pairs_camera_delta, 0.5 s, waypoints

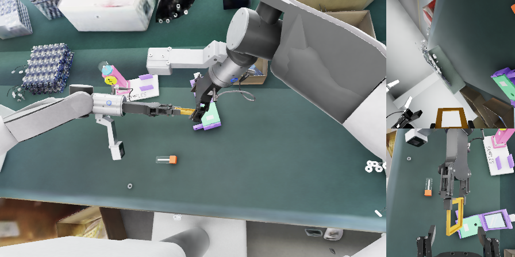R 3 -65 567, -34 30 89, 7 -94 34, 69. L -49 -49 621, 100 8 5, -3 -24 97, 55. Camera 737, -18 -33 -92

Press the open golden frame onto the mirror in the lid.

R: position x=-4 y=+0 z=+0 rotation rx=-0.2 ry=+1.8 rz=-1.1 grip=+1 | L: position x=+0 y=+0 z=+0 rotation rx=-43.7 ry=-3.2 rz=-2.3 grip=-12
